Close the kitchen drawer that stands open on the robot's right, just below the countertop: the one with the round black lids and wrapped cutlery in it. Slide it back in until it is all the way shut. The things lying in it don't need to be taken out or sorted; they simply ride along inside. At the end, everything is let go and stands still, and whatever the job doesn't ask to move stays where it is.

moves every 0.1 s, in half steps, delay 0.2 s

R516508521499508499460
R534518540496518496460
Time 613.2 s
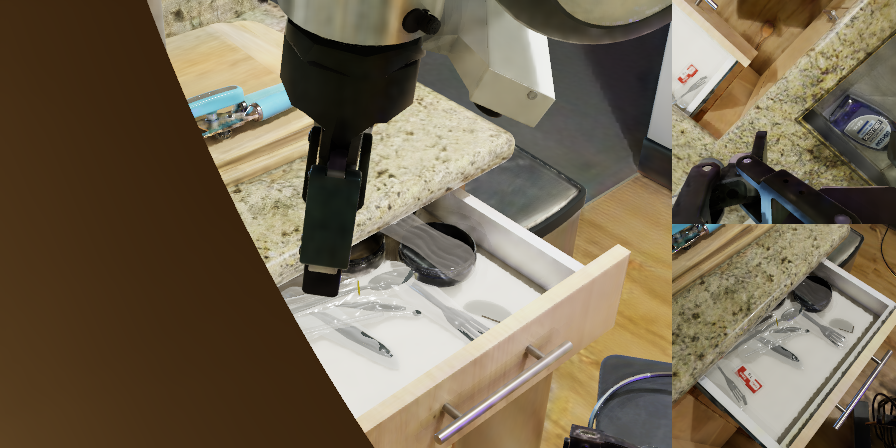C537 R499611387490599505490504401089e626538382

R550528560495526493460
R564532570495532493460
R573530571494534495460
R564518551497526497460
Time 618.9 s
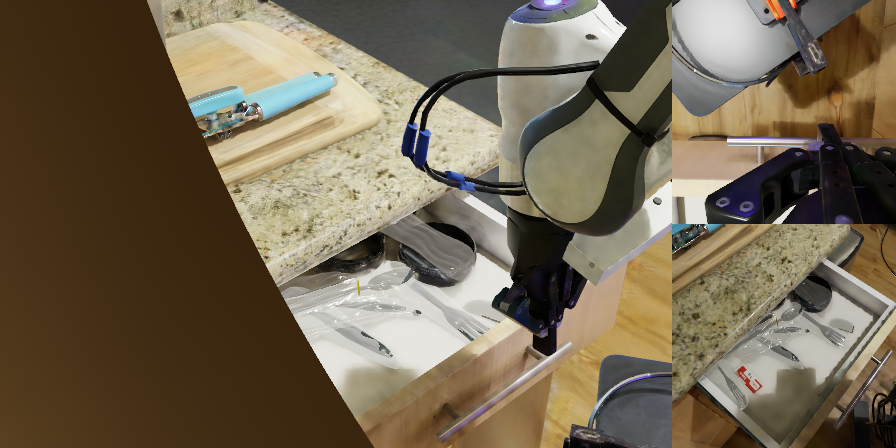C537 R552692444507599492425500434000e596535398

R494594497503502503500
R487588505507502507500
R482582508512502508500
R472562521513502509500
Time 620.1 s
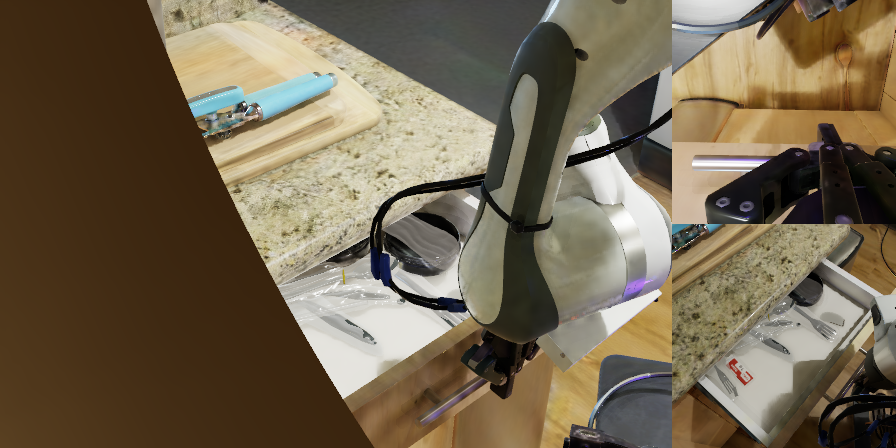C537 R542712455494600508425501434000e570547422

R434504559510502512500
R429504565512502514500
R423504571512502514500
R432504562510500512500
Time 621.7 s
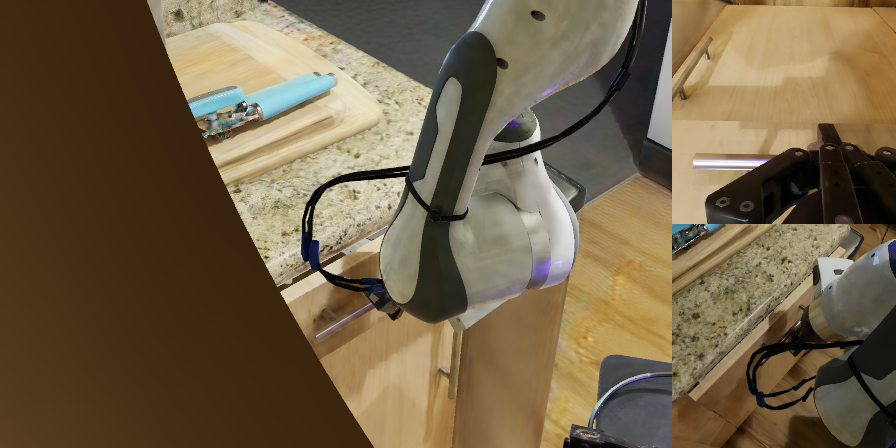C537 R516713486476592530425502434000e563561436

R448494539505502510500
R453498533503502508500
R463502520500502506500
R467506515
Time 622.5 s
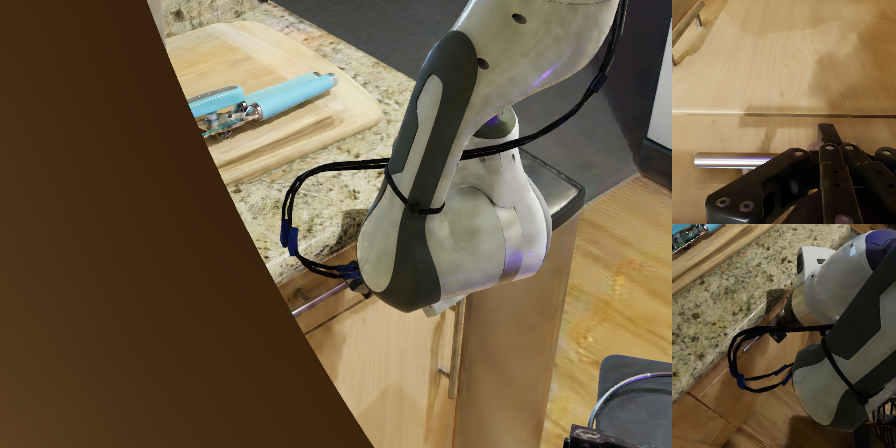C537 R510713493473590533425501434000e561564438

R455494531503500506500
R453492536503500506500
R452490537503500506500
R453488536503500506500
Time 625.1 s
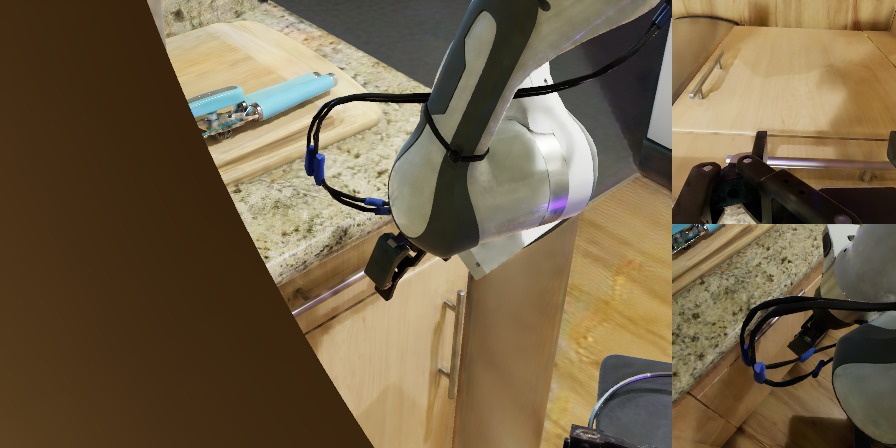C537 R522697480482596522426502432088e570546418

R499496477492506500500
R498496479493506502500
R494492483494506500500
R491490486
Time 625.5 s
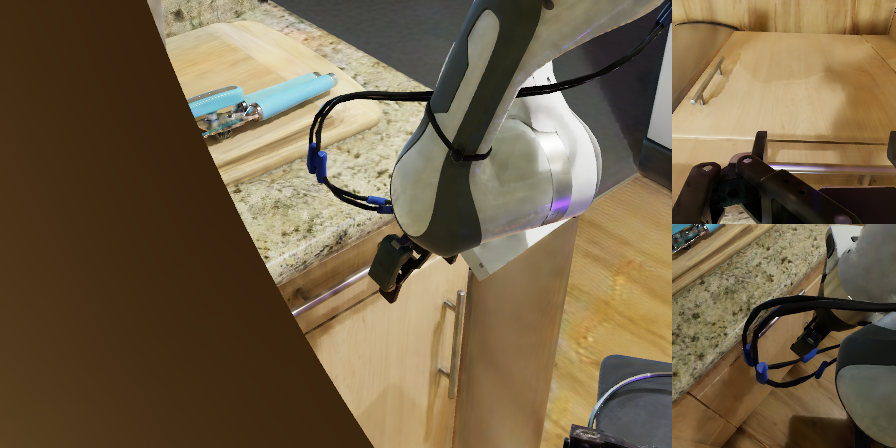C537 R523697478483596521426502433088e571545417

R493490490
R497492497
R503498503
R507502504
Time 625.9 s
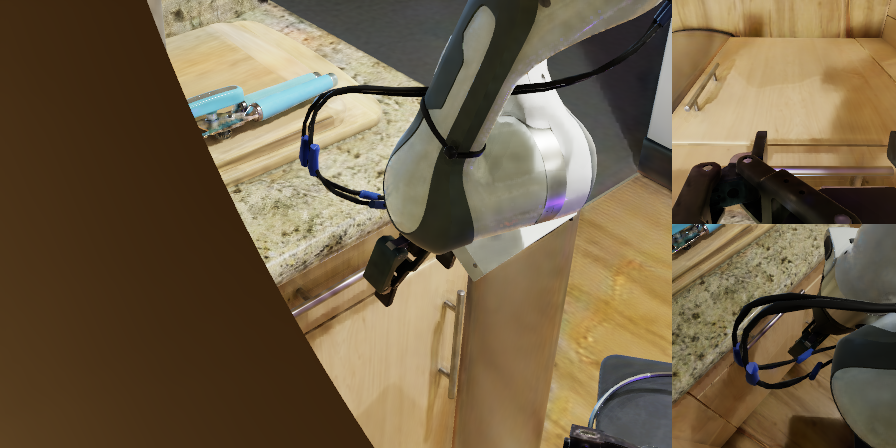C537 R521696476483597519425500434088e571544415

R507504501
R503504500
hold
hold
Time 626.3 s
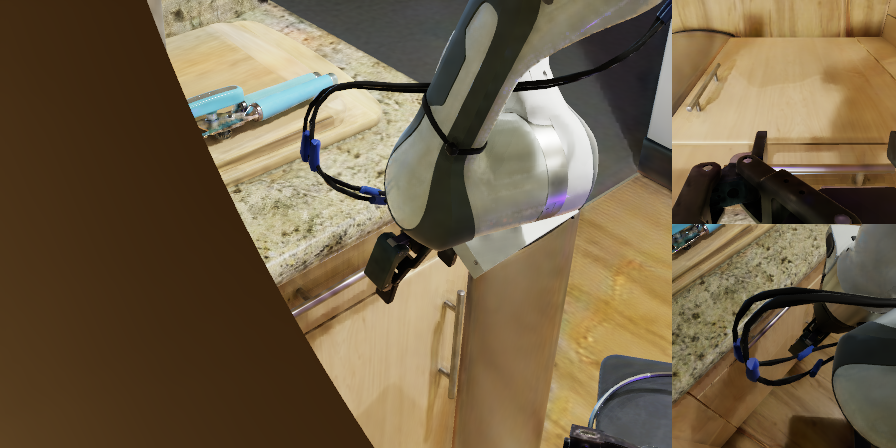C537 R522696476483597519424500435088e571544414

hold
hold
hold
hold
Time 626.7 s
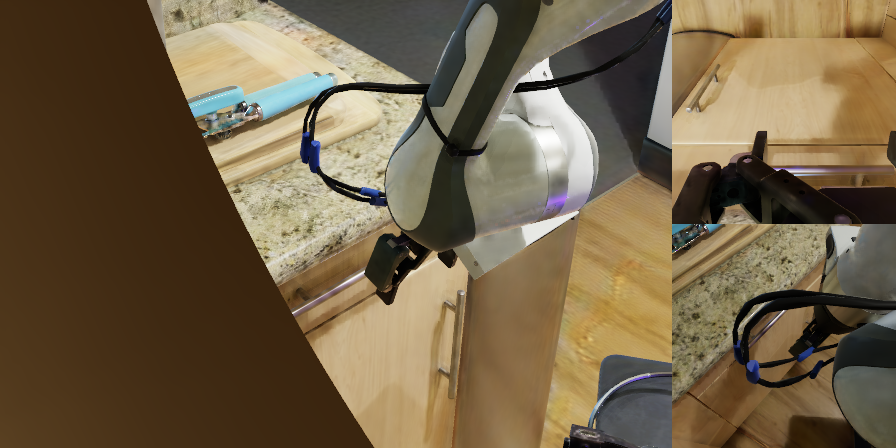C537 R522696476484597519424500435088e571544414

hold
hold
hold
hold
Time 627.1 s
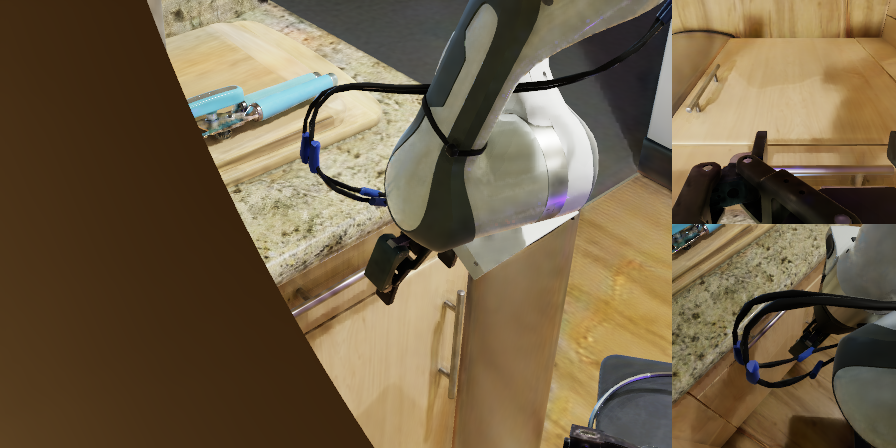C537 R522696476484597519424500435088e571544414

hold
hold
hold
hold
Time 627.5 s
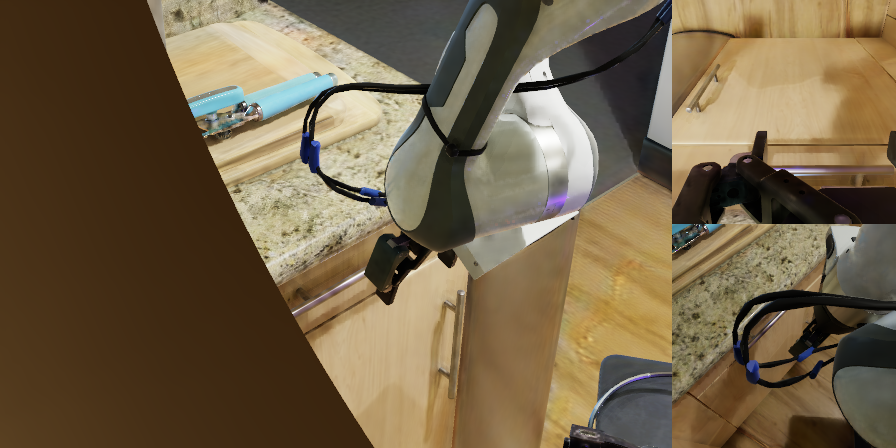C537 R522696476484597519424500435088e571544414

done
